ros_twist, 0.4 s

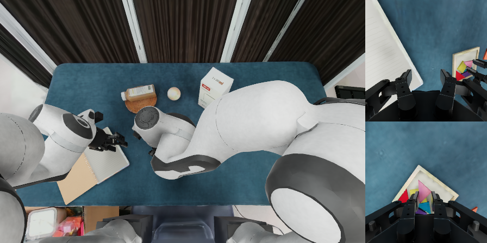R 356 95 50, 5 -4 -100, 84 -54 6, 22. L 342 276 75, -1 -44 -90, 21 -88 43, 54. Camera 123 11 856, 40 0 -92, 2 -100 0

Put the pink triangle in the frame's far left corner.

right_twist: {linear: {x: -0.014, y: 0.036, z: -0.005}, angular: {x: -0.04, y: -0.06, z: -0.71}}
right_gripper: {position: 0.012}
left_twist: {linear: {x: 0.000, y: 0.000, z: 0.000}, angular: {x: 0.00, y: 0.00, z: 0.00}}
left_gripper: {position: 0.054}
